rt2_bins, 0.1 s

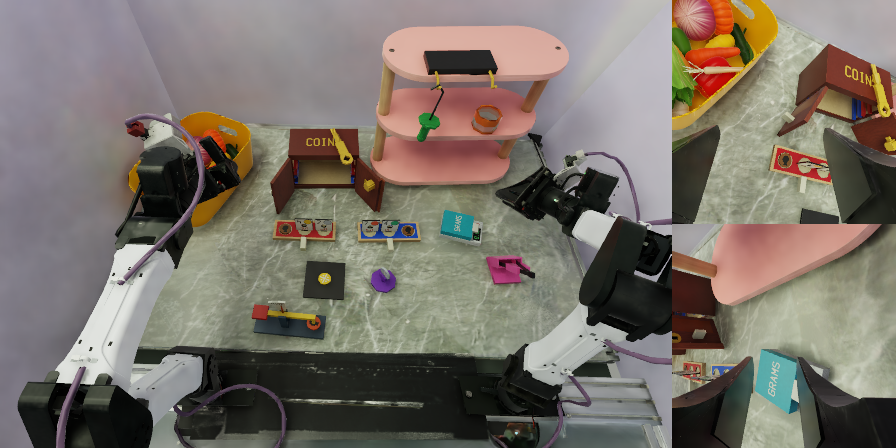R 430 -358 118, 82 39 -42, -2 -71 -70, 35. L 356 299 264, 94 5 -33, 18 -91 37, 85. Camera -144 44 846, 55 1 -83, 2 -100 1

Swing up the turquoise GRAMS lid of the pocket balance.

0 124 128 121 137 134 129 170 128 128 128 128 128 128 0
